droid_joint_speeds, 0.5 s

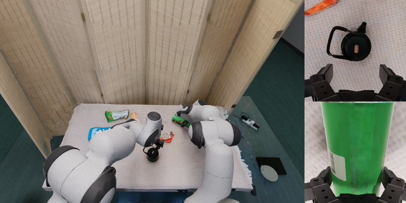R joints -3 39 -2 -105 27 149 54, 670 -281 39, 15 20 -97, -81 59 0, 69. L joints -23 -5 -11 -143 -1 139 -62, 383 -3 185, 0 0 -100, -27 -96 0, 70. Camera -96 21 1134, 68 -2 -73, -1 -100 2

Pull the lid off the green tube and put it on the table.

[0.08, -0.19, -0.15, 0.07, -0.10, -0.51, 0.48, 0.66, 0.00, 0.00, 0.00, 0.00, -0.01, -0.01, 0.01, 0.00]
